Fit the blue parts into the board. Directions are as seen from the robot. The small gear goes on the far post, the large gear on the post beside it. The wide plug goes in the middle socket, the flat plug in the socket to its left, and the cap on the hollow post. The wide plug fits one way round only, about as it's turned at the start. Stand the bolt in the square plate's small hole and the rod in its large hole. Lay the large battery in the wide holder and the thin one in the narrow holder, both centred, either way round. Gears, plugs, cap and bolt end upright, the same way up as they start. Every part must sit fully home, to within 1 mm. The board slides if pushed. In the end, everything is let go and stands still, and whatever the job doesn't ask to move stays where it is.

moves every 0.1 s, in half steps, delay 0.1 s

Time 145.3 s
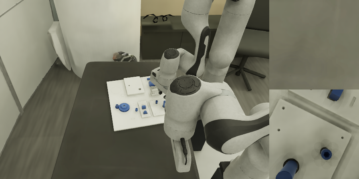C545 R537712452496600503438495578028e584563464 L531656337506600498498502600078e642566340

R503502503498488499500
R505502496498492499500
R505502496498494499500
R503502497
R504502499
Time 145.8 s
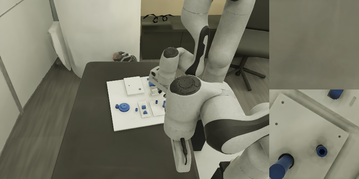C545 R536712453496600503433495574028e584563465 L531656337506600498498502600078e642566340

R504502499
R506504498
R508504498
R510504497
R510504497
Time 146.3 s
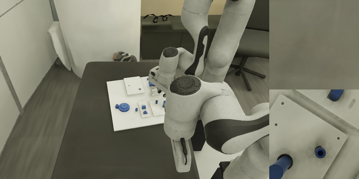C545 R536711453496600502432495573028e584563465 L531656337506600498498502600078e642566340

R510504499
R510504499
R508504500
R508504498
R508504498
